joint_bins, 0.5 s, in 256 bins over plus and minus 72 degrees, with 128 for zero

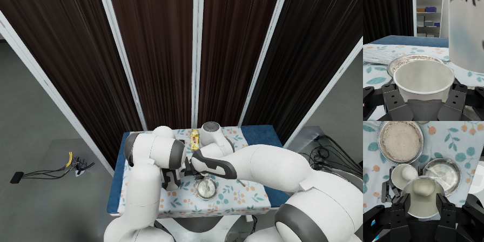R joints 13 -9 18 -146 4 137 58, 381 -21 197, -1 0 -100, -97 -25 1, 42. L joints -15 35 4 -138 -113 103 127, 435 -38 53, 23 -95 -21, -97 -23 0, 66. Camera -96 75 1107, 66 4 -75, 2 -100 -3

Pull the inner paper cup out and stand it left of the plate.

136 115 134 113 136 130 134 127 130 118 132 125 135 129 121 198
